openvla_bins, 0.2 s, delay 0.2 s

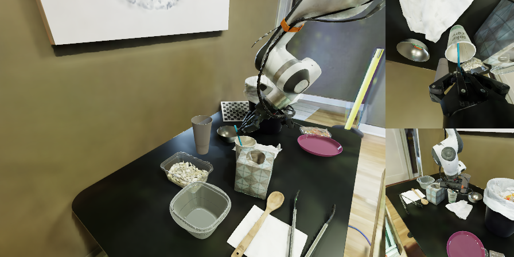R 195 15 806, -61 66 44, -13 47 -87, 6. Camera 552, -3 -88 -47

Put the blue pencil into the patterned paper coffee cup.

128 128 128 128 128 128 0
